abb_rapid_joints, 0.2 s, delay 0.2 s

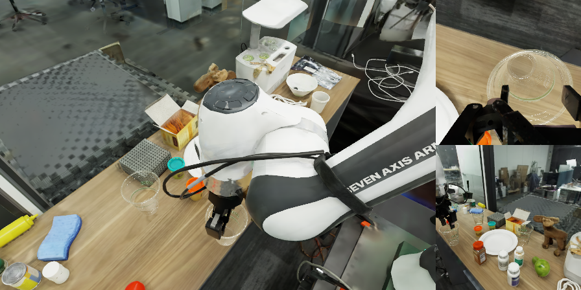R joints 7 4 19 -141 -2 143 10, 431 213 115, 0 -1 -100, -29 96 0, 58. Camera 285 415 644, 42 -51 -75, -77 -64 0
MoveAbsJ [7.2,3.9,18.9,-140.5,-2.3,142.8,10.1], vmax, fine, tool0;
g_MoveTo 58.4;

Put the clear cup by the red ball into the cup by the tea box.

MoveAbsJ [7.0,3.9,18.6,-141.0,-2.3,143.6,11.1], vmax, fine, tool0;
g_MoveTo 58.5;
